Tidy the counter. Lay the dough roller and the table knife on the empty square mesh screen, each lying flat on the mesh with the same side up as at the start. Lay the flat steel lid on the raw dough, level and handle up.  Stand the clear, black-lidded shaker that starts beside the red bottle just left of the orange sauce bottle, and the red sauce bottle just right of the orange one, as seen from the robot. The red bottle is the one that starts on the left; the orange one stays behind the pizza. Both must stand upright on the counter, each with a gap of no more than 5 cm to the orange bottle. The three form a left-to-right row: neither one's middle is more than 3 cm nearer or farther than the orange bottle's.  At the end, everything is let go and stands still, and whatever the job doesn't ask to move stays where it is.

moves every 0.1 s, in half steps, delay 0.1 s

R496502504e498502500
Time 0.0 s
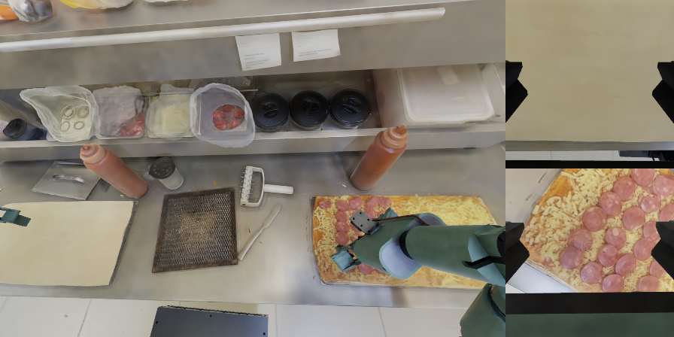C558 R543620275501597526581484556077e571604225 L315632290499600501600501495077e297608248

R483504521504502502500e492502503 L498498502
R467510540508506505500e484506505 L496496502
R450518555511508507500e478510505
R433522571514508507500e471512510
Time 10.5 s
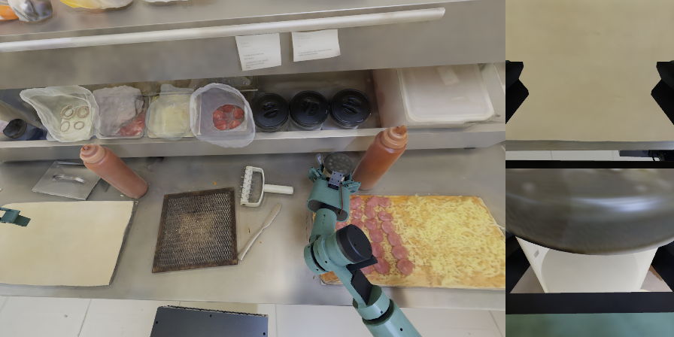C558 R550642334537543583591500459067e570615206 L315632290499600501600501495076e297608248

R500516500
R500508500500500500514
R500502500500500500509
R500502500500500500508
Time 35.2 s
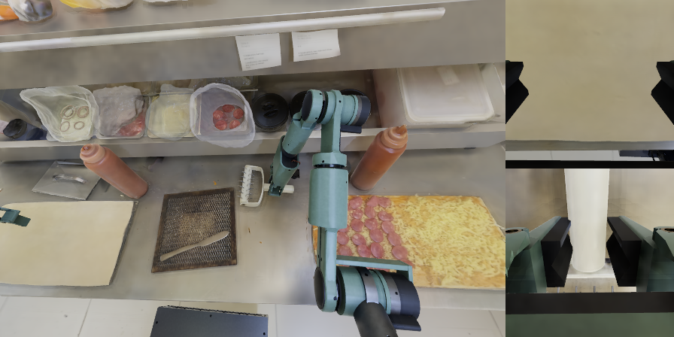C558 R499647320479598501493500400023e522597250 L315632290499600501600501495076e297608248

R500486498
R498496500
hold
hold
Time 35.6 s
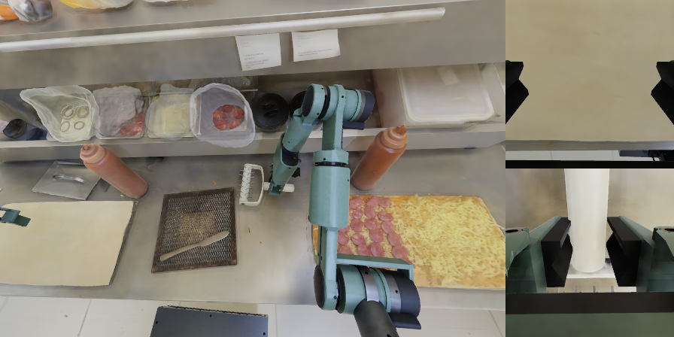C558 R499644320479598501493500400023e520597251 L315632290499600501600501495076e297608248

R464502494500496500490e482500499
R374504474498490500490e439502494
R280502444498484500490e397502483
R238496415500478500490e376502472
R267490405502478502490e390498467
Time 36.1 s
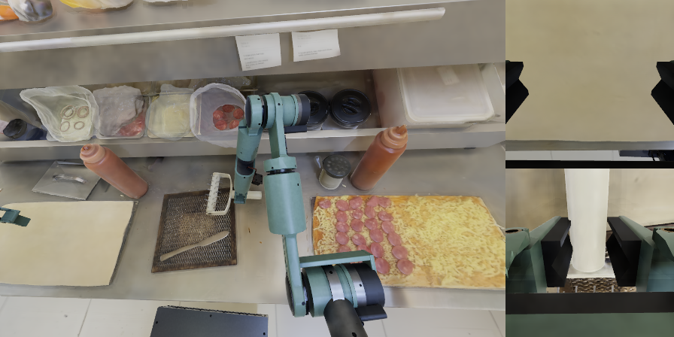C558 R466645311480598498500498400023e508597249 L315632290499600501600501495076e297608248

R351490430502486500490e428498475
R440496468502494500490e471498490
R490498495
hold
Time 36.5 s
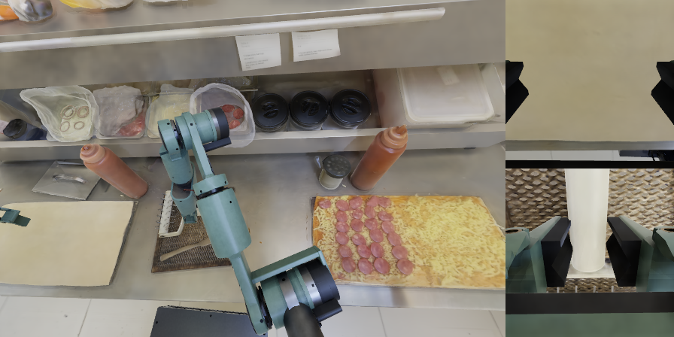C558 R440643300480598498509500400023e494596245 L315632290499600501600501495076e297608248

hold
hold
R498510500
R498522500
R500524500
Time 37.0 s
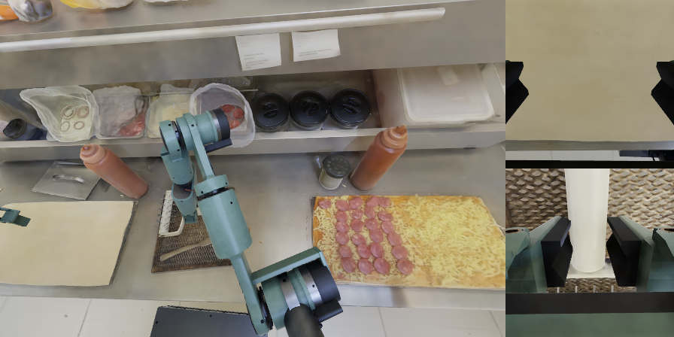C558 R440644300480598498509500400023e494597244 L315632290499600501600501495076e297608248

R502522500
R500518500
R500518500e514504505
R500510500500498500522e514500507
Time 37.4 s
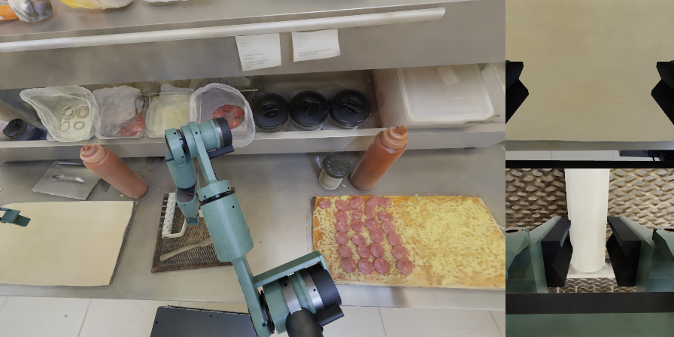C558 R440649300479598498508500400023e495598243 L315632290499600501600501495076e297608248

R500502500500498500522
R500500500500500500520
R500500500500500500506
hold
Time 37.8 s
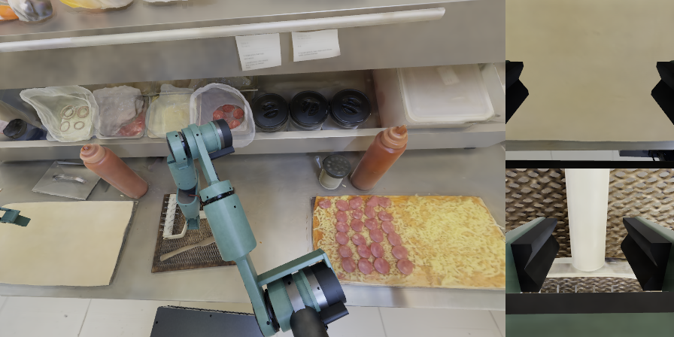C558 R440650300480598498509500400043e497599244 L315632290499600501600501495076e297608248

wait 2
R500490500
R500480500
R500478500
R500478500
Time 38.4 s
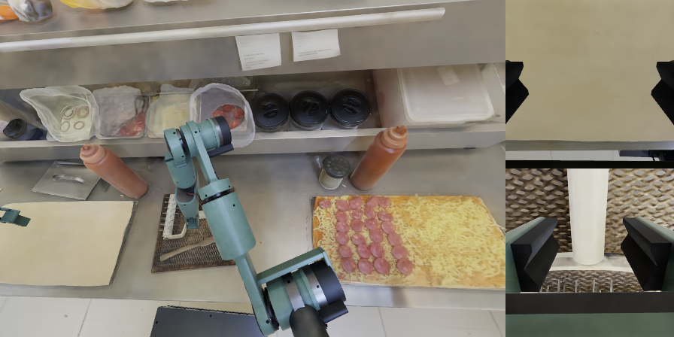C558 R440647300480598498509500400043e496598244 L315632290499600501600501495076e297608248

R500476500
R500476500
R500478500e509488515
R500478500e509488515
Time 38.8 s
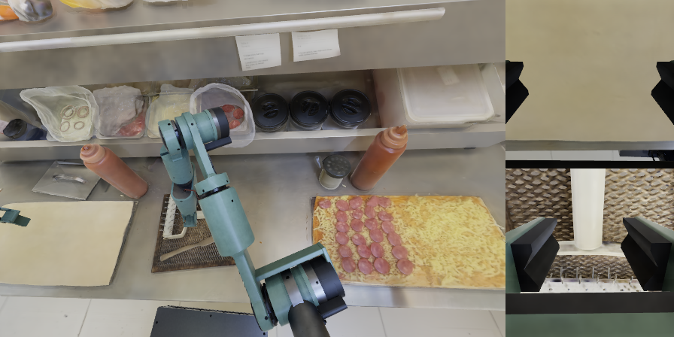C558 R440642300480598498509500400043e496596246 L315632290499600501600501495076e297608248

R500476500500500500505
R500476500500500500505
R500488500
hold
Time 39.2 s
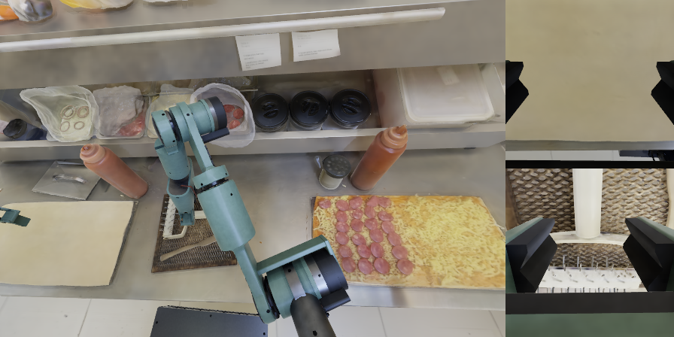C558 R440638300480598498510500400046e497594248 L315632290499600501600501495076e297608248

hold
hold
R498498504504496500500e500500500
R495492514516486499500e502504496
R488482525532472496500e501510492
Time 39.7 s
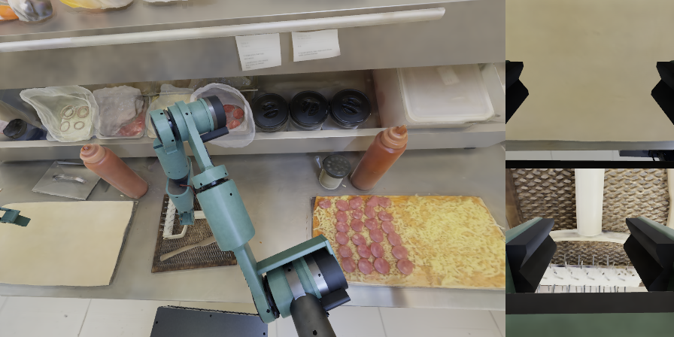C558 R439637301480598501512503401047e497594248 L315632290499600501600501495076e297608248

R478472532544460493500e503514490
R468462530551450491500e505518486
R457450523555442488500e505522484
R449442509557440486500e507522482
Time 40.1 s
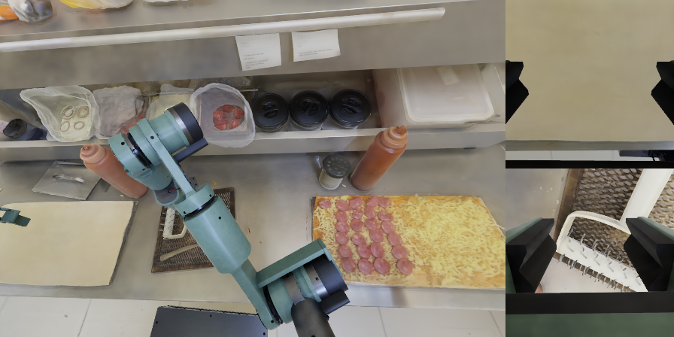C558 R434629307480594528545534417047e498597246 L315632290499600501600501495076e297608248

R441436494557442486500e509524481
R441438480553446486500e509522483
R446446473545452487500e507518486
R458458473535464490500e505514488
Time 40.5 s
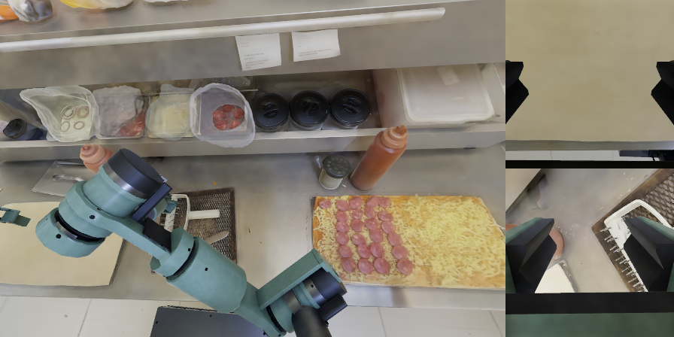C558 R422616305471579554577552464047e499601242 L315632290499600501600501495076e297608248

R477474481520480495500e504508494
R491490493506492500500e502502498
hold
hold
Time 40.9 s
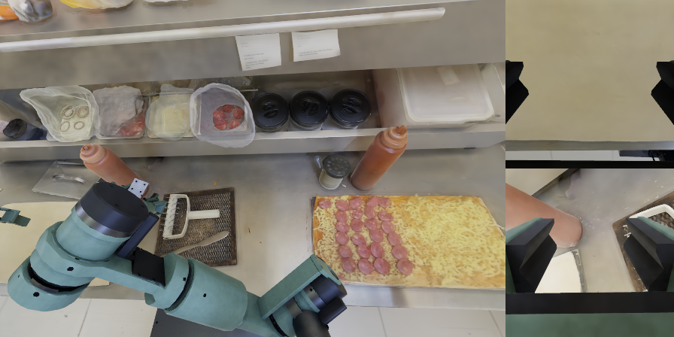C558 R417611302466573559583553481047e500603241 L315632290499600501600501495076e297608248

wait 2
R494498504504498498500e498500500
R483492515512490495500e500500500
R470486526523478490500e504502500
R456478535533470486500e506502500
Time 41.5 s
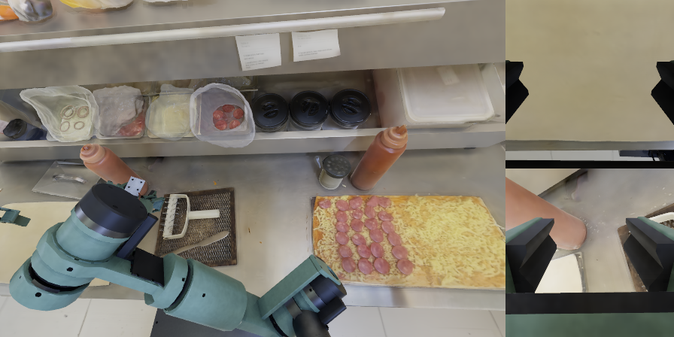C558 R414610304464570562585552491047e500603241 L315632290499600501600501495076e297608248

R446472540541466481500e506502502
R440468538547464479500e508502501
R438464532551464479500e510502501
R439464524549464477500e510502501
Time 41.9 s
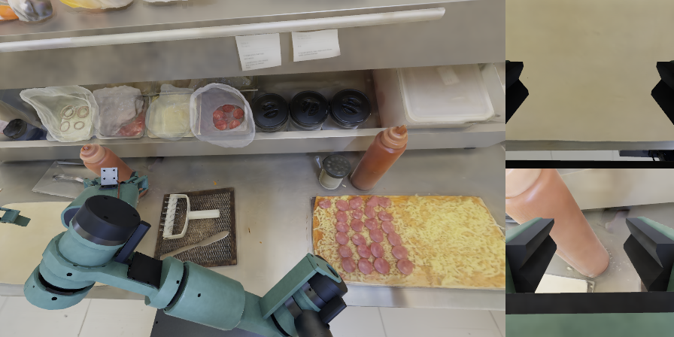C558 R402604312455554572589535529047e501604241 L315632290499600501600501495076e297608248

R445468518547468477500e508502501
R453472511541474481500e506502500
R464480504531480484500e504502500
R480488501517490491500e502500502
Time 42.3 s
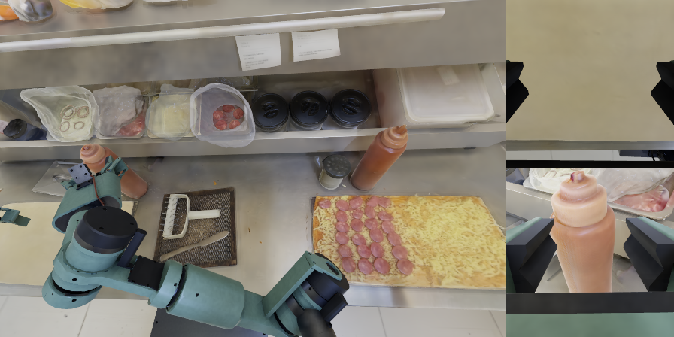C558 R391597315446537576582506556047e503604241 L315632290499600501600501495076e297608248

R494496500506498498500e502500502
hold
hold
hold
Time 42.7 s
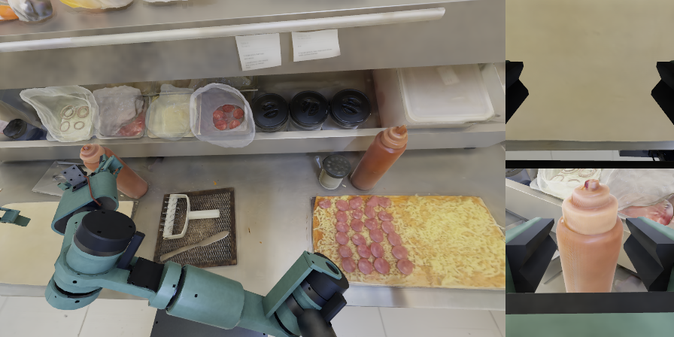C558 R389596315445535576581500559047e503604241 L315632290499600501600501495076e297608248

hold
R495502508
R487504517
R485504519500498500506
R485504519500498500506
R485504519500500500508
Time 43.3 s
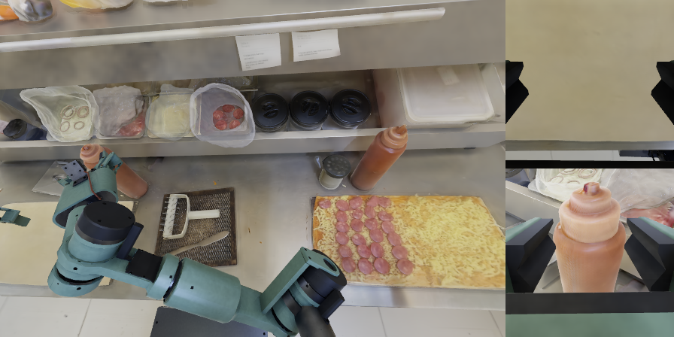C558 R387597319445535576581500559049e502603242 L315632290499600501600501495076e297608248

R485504519500500500505e484498495
R485502519500500500507e482498495
R483502519500500500505
R485502519500500500507
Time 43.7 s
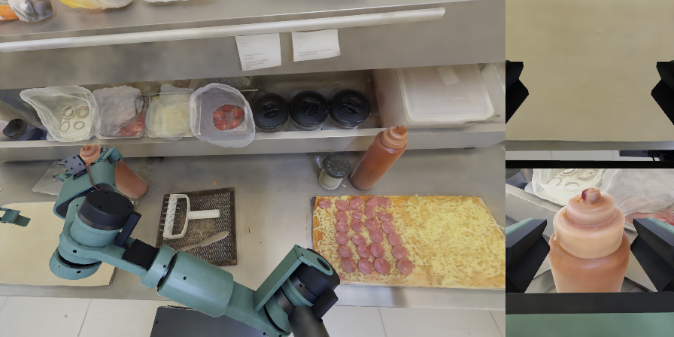C558 R384598323445535576581501559056e499602243 L315632290499600501600501495076e297608248

R485500519500500500505
R483500519500500500507
R485500517500500500506
R493500511
